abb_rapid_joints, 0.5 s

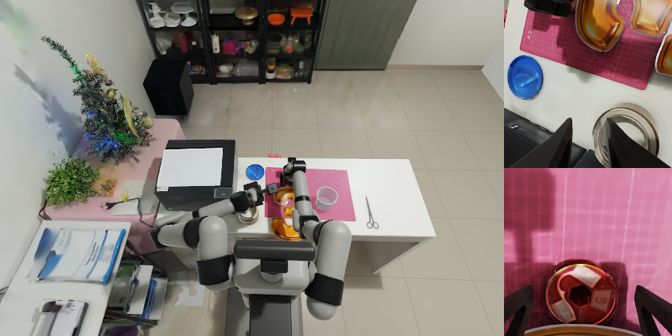R joints -16 -11 1 -76 0 80 5, 544 -125 30, 25 2 -97, 5 -100 -1, 79. L joints -24 50 -53 -146 -5 73 -24, 386 39 182, 44 -30 -84, -89 -28 -37, 26. Camera -178 29 1232, 56 4 -83, 4 -100 -2
T_ROB_R: MoveAbsJ [-16.3,-10.8,0.6,-75.5,-0.3,79.8,4.8], vmax, fine, tool0;
T_ROB_R: g_MoveTo 78.8;
T_ROB_L: MoveAbsJ [-24.2,49.8,-53.2,-146.1,-4.6,72.8,-24.0], vmax, fine, tool0;
T_ROB_L: g_MoveTo 25.9;

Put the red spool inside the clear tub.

T_ROB_R: MoveAbsJ [-16.7,-11.1,1.0,-72.4,-1.2,77.5,3.4], vmax, fine, tool0;
T_ROB_R: g_MoveTo 79.6;
T_ROB_L: MoveAbsJ [-26.7,50.2,-54.1,-144.8,0.5,71.7,-20.8], vmax, fine, tool0;
T_ROB_L: g_MoveTo 25.8;
